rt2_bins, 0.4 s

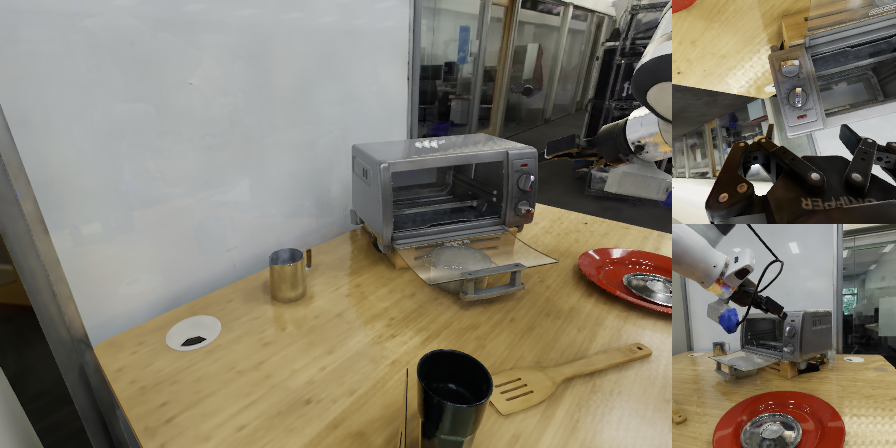R 585 -264 237, 81 -34 -48, 49 85 22, 88. Camera 315 553 434, 70 -58 -41, -65 -76 -2

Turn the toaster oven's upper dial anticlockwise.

0 128 128 128 127 128 128 0
